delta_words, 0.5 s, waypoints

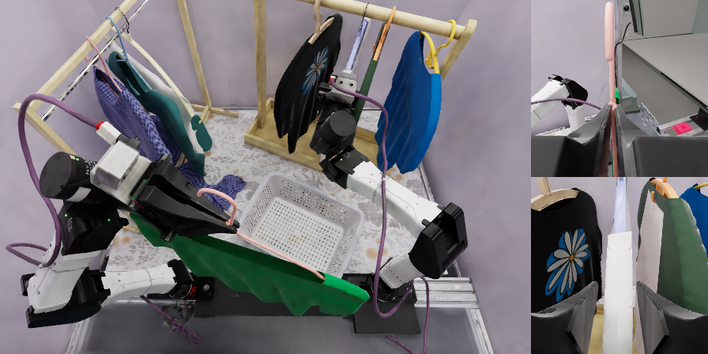R 189 533 589, 34 -20 92, 94 0 -35, 41. L -54 354 148, 89 -31 -34, -35 1 -94, 5. Camera 961, -1 85 52, 100 1 0

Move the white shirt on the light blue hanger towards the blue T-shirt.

R up 1 tipaway 0 close 41 L right 0 ccw 1 close 5
